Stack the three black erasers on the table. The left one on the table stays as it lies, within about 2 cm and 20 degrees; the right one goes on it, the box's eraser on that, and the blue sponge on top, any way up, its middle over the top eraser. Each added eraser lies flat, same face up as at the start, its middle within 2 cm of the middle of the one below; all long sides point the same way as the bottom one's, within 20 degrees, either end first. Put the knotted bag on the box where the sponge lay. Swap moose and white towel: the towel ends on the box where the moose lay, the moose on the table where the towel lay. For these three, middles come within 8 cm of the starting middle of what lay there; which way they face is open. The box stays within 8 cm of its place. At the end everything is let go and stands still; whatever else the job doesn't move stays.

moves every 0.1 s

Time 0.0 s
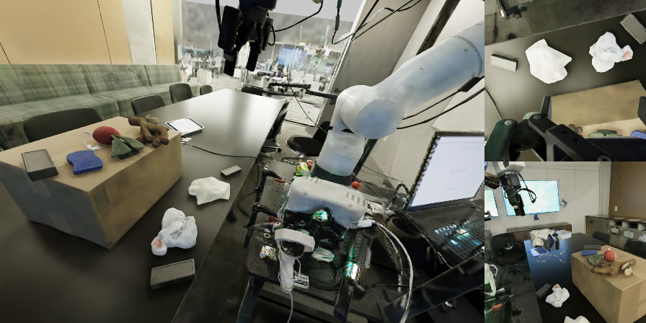C531 R498510359493598518447512416087e623448351

R488504509500499500488
R476509518499498500488
R459515532499496500491
R446520544499495499500
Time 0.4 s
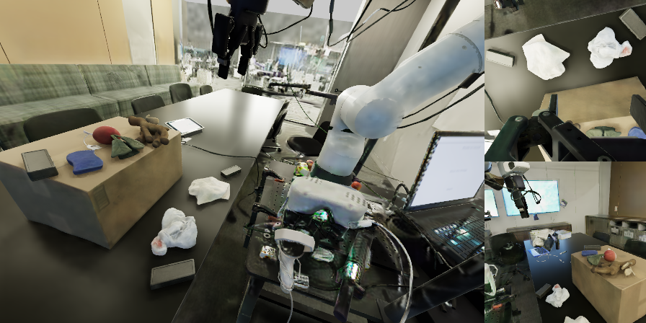C531 R492513363492598517449510415075e619445352

R438523551498495499500
R434523551498494499500
R432523551498494499500
R432522550498493499500
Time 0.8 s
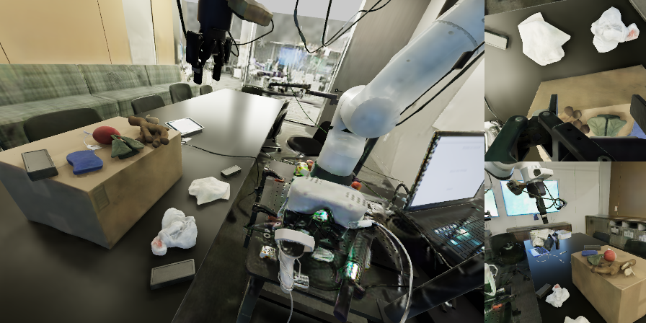C531 R476520377491599514453508412075e601439357

R432521549498493499500
R432521549499493499500
R431521550499494499500
R431522550499494499500
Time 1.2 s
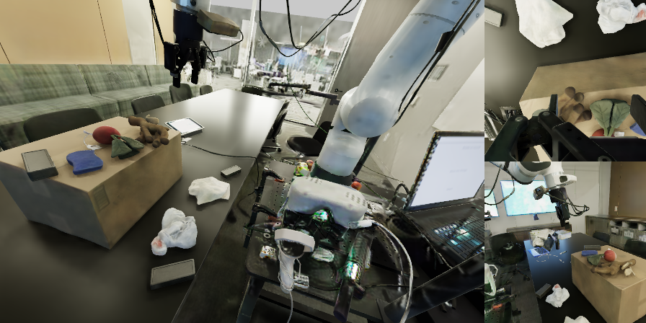C531 R458527391490599512458507410075e581437365

R431522551499494499500
R430523551499493500500
R430523551499493500500
R430523552498493500500
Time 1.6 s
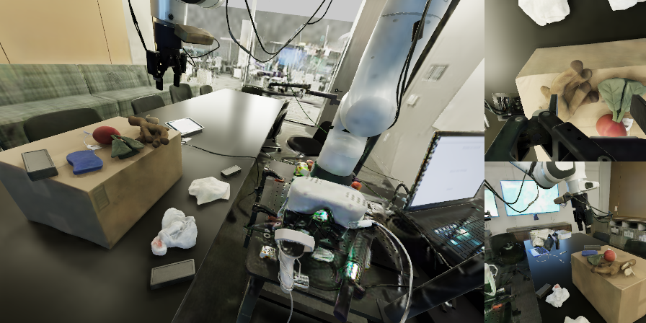C531 R441533405490599510463505407075e562440376

R430523552498493500500
R429523553499493500500
R429523553499493500500
R430524552499494500500
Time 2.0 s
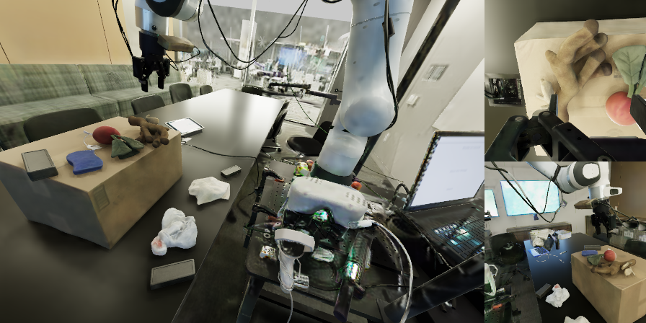C531 R422540419488599507469503405075e545449386

R433525552499494499500
R434526552499494499500
R440537547499494498500
R445547542499494498500
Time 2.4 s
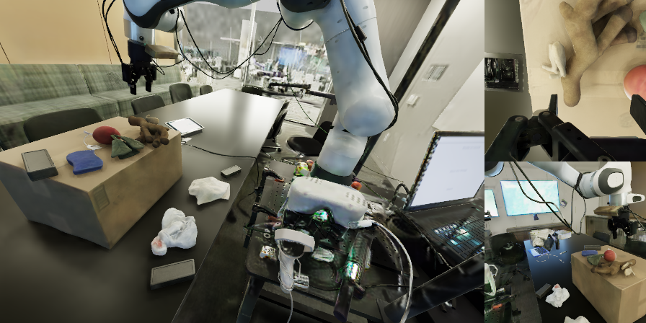C531 R405548432487599505474501404075e529465395

R458554531499494499500
R469555522500495499500
R482538513500497499500
R489518508
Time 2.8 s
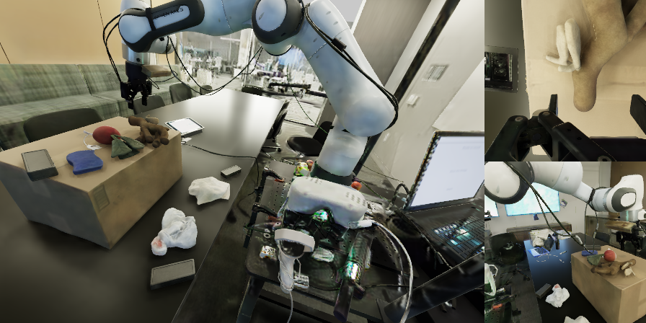C531 R398565438487599502477499403075e520480400

R492502505
R495495503
R498495502
R501499501
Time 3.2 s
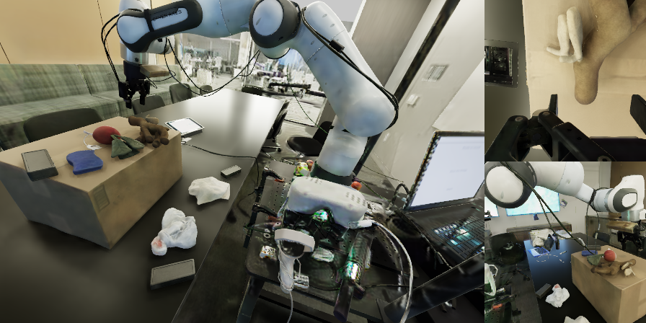C531 R395563439486599503478499403075e519482400

R503502501
R503504501
R502503501
R501502501
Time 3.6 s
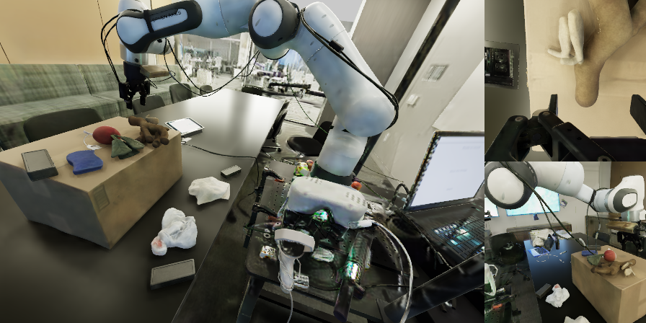C531 R396564439487599503478500402075e518483400

hold
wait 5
R496511501
R492522501
R490534501
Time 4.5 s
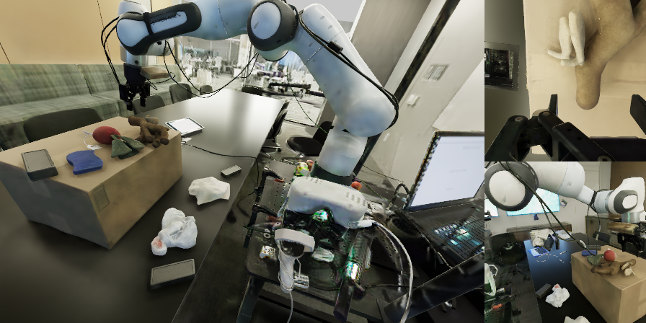C531 R396567439488599503478500402075e517485401

R489542501
R488543502
R486541503
R485534504502500503500
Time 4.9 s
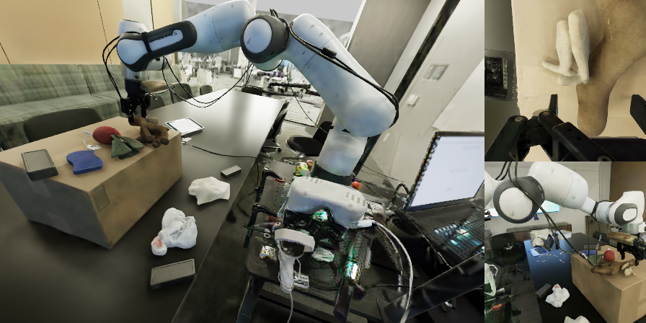C531 R395580439490600502478500402075e514492401

R486528504502500503500
R487517504502500504500
R489508503501501504500
R492499503501501504500
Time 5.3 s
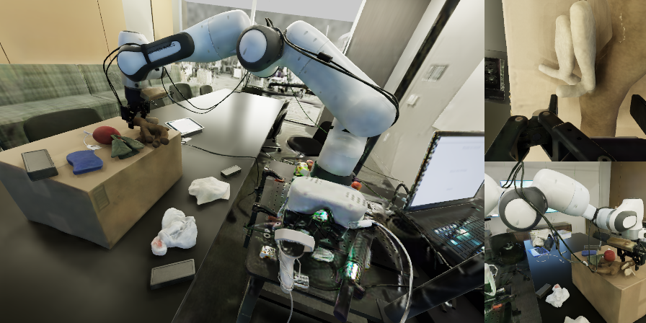C531 R394586439490599503478500402075e513497401

R495493502501501503500
R496494502501501503460
R497495501501501503460
R497496501501501502460
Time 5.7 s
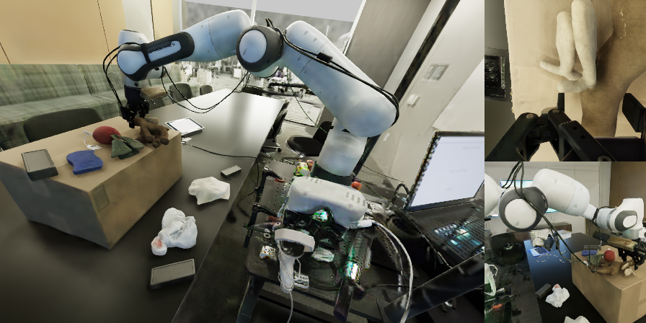C531 R393585439489599503478500402057e513497401

R498496501501501502460
R498496501501501502460
R498497500501501502460
R499497500501501502466
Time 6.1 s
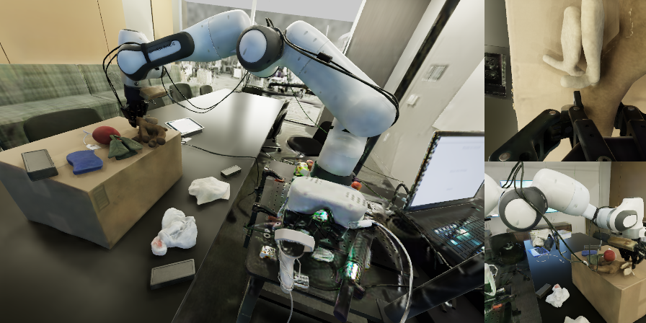C531 R392584440488599503478501402030e513497401

R500498499500500501469
R502499499500501500469
R503499499500501500469
R502500499
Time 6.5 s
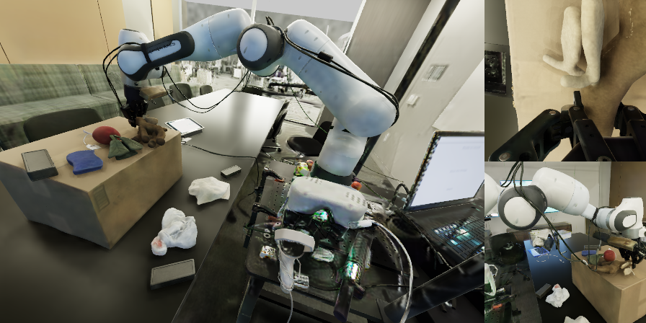C531 R392584440487599504478501402030e513496401

R502500499
hold
hold
R500487500
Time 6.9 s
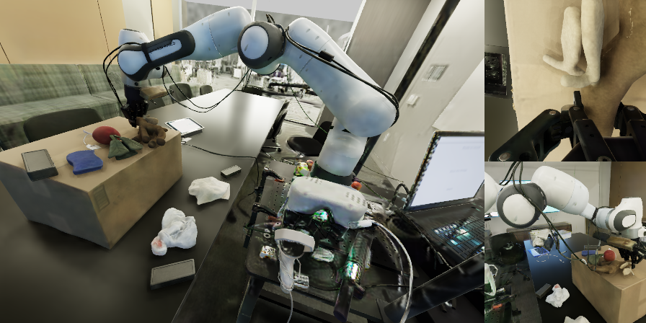C531 R393584439488599504478501403030e514495401

R499473500
R502454503499501500490
R506440505499503499490
R520441517498504498490
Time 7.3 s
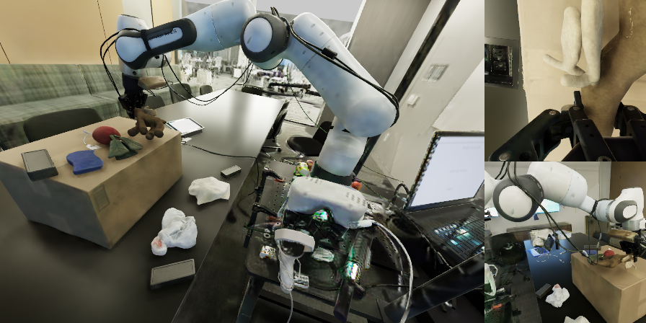C531 R392572441486599506476502403030e515490401

R531446529498505498490
R543471541497506498490
R551493547496506497490
R554512548496505497490
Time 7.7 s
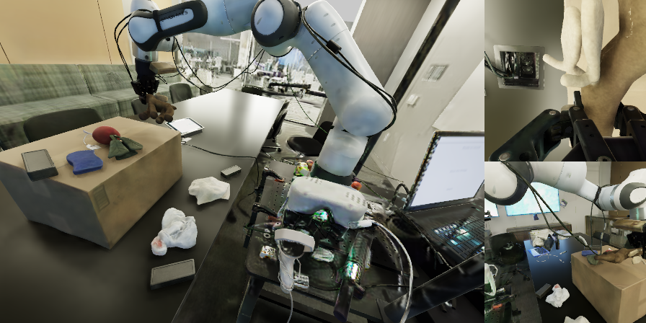C531 R403561455488599508469504405030e522480404

R551522546496504499490
R547525545496503500490
R545525543497503501490
R543524543497503502490
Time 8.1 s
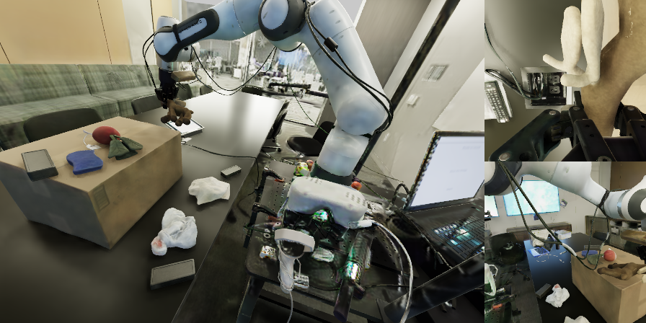C531 R419569471490599508462504407030e528476410

R542523542497503502490
R540526541497502502490
R538528541497502502490
R534534539498502502490
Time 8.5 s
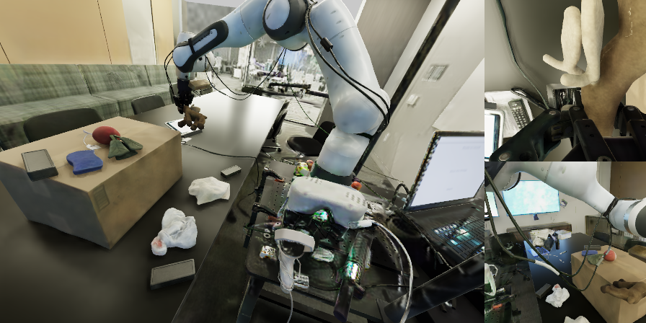C531 R434578486491599508457503410030e533475416

R530539538498503503490
R524547535498503503490
R519555534498503503490
R514562531498502503490
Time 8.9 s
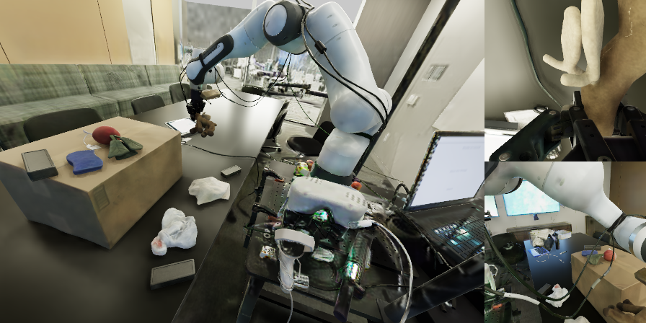C531 R447591497492599509451504413030e535478421

R509567528498502504490
R504571524498503504490
R499573522498503504490
R494575518499503504490
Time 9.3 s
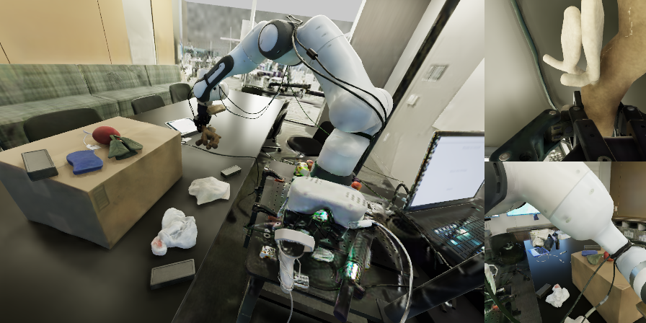C531 R454611503493599508447503415030e535488426

R489577516499503504490
R485578513499504504490
R483579511499505504490
R481570510500505504490
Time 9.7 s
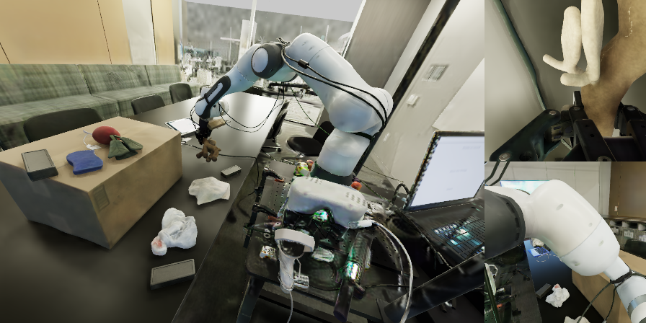C531 R456632504492599508444502417030e532503430

R481561509500504503490
R481550508500502503490
R481542507501501503490
R482528506500501503490
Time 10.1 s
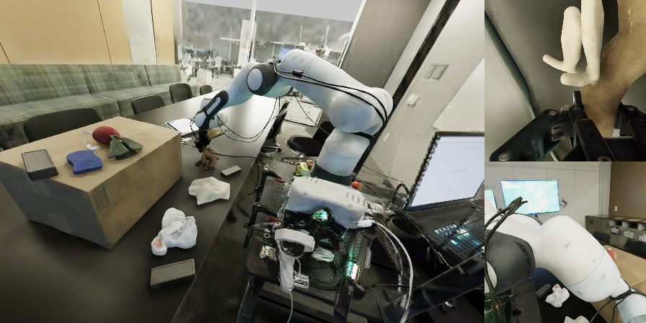C531 R455646505492599508442502419030e531517431

R483518505
R485510504
R487507503
R488506501
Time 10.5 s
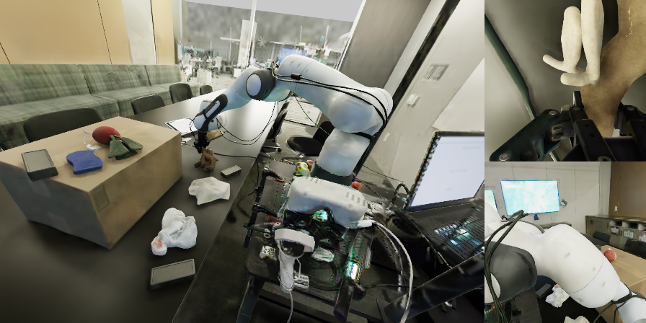C531 R454648506491599509442502419030e531521430

R490507500
R491505501
R491499505
R491493508
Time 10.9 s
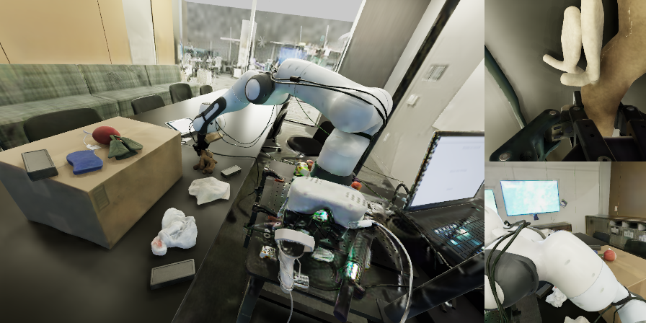C531 R453652505491599507441500419030e531524430

R492492508
R495493506
R498495504
R500497502
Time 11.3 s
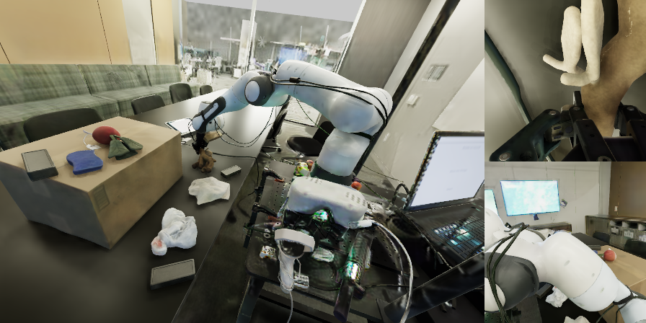C531 R451650506490599508441500419030e530526430

R501498501
R502499500
R502500500
R502500499
R502500499
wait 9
R500498500
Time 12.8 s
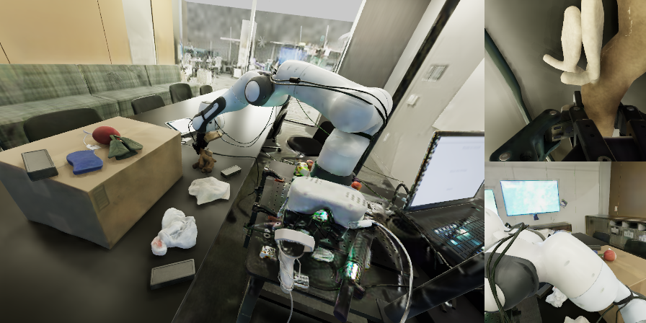C531 R451650506490599508441500419029e530526430

R500498500501500500540
R500498500501500500540
R499498500501500500540
R499498500501500500537
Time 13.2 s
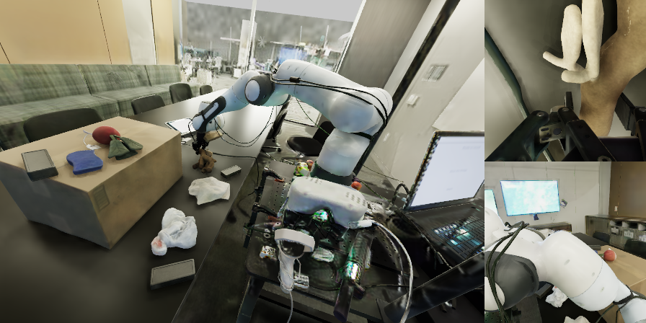C531 R451650506490599508441500419052e530525430

R499499501501500500528
R499500501501500500519
R499501501501500500510
hold
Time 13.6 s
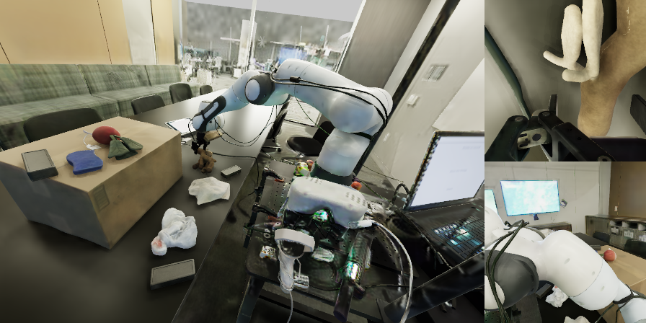C531 R451649506490599508441500419075e530525430

hold
hold
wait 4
R502485499
R504470498
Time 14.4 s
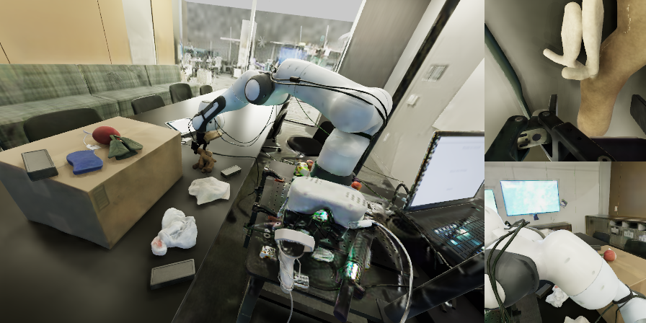C531 R451648507490599509442501419075e530523430

R509449492497501502484
R514433486493501503484
R527434468488501505488
R537441451484501507500
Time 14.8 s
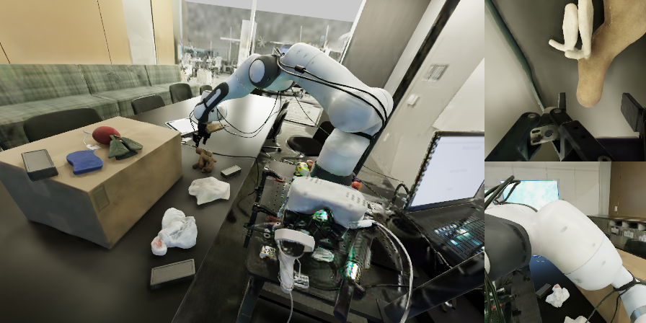C531 R453634506487599506440497420059e533507431

R546459433482500508500
R551474422482500509500
R552483417482499509500
R551486417483499509500
